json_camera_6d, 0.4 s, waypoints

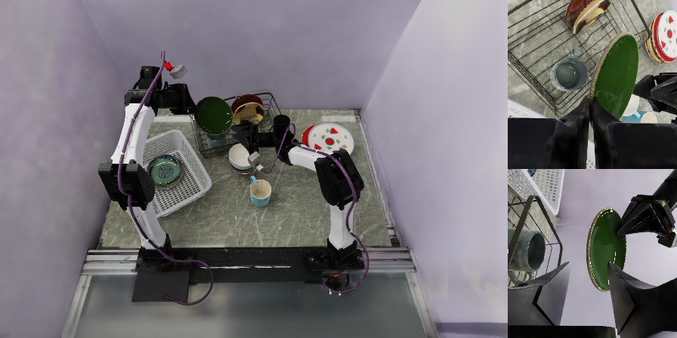R -72 -135 940, -100 3 5, -6 -46 -89, 48. L -210 -217 916, 56 -22 80, 83 9 -56, 5. Camera 969, 1 -51 -86
{"right": {"position": [-0.072, -0.135, 0.940], "rotation": [0.003, 0.889, -0.457, -0.059, -0.456, -0.888], "gripper": 0.048}, "left": {"position": [-0.210, -0.217, 0.916], "rotation": [-0.048, -0.971, -0.233, 0.826, 0.093, -0.556], "gripper": 0.005}}

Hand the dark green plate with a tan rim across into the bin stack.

{"right": {"position": [-0.096, -0.149, 0.950], "rotation": [0.008, 0.882, -0.471, -0.070, -0.470, -0.880], "gripper": 0.048}, "left": {"position": [-0.210, -0.217, 0.916], "rotation": [-0.035, -0.971, -0.237, 0.827, 0.105, -0.552], "gripper": 0.000}}
